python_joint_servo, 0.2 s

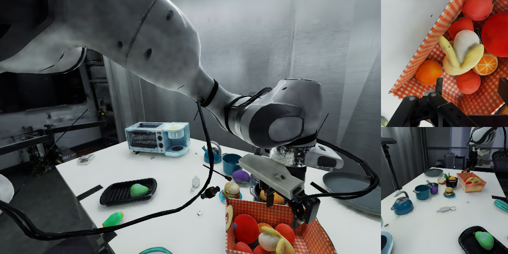R joints -33 22 0 -105 1 128 -7, 538 -348 155, 0 0 -100, 43 90 0, 73. Camera 144 -400 515, 71 65 -29, 66 -75 -7
arm.servo_j([-0.571, 0.387, -0.006, -1.834, 0.010, 2.230, -0.125])
arm.gripper.move(0.073)

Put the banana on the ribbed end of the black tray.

arm.servo_j([-0.571, 0.424, -0.006, -1.895, 0.001, 2.322, -0.139])
